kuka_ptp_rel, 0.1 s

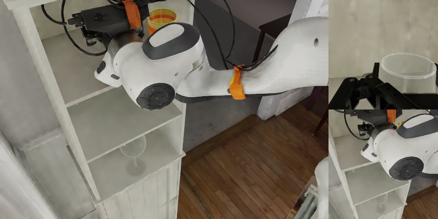R joints 54 -4 -34 -108 -104 134 -71, 715 115 590, 92 -40 -6, -40 -92 0, 75. Camera 146 513 981, 45 -50 -74, -74 -67 0

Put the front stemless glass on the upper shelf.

PTP_REL {A1 -0.03, A2 -0.07, A3 0.05, A4 -0.06, A5 0.00, A6 -0.03, A7 -0.04}
GRIP(34.8)
